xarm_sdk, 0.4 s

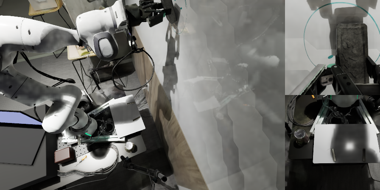R 553 98 719, 100 -4 4, 4 100 0, 45. Camera 277 -404 1019, 17 47 -87, 94 -33 0
arm.set_servo_cartesian([553.2, 98.3, 719.0, -6.9, 87.7, -9.0])
arm.set_gripper_position(434)

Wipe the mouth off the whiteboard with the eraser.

arm.set_servo_cartesian([558.5, 84.2, 706.5, -0.6, 87.0, -2.3])
arm.set_gripper_position(53)
